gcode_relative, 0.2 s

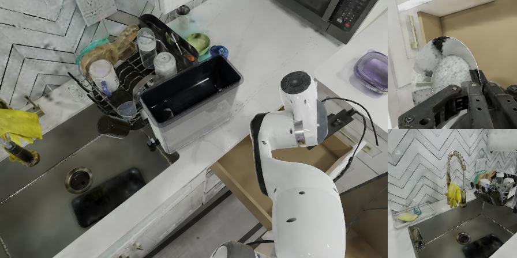R 713 -334 309, 14 -42 -89, -58 70 -42, 4. Camera 253 -13 1118, 44 7 -89, 16 -99 0

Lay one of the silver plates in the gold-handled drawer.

G91 G1 X1.9 Y-9.9 Z-19.6 A-0.8 B0.3 C0.9 S0.2
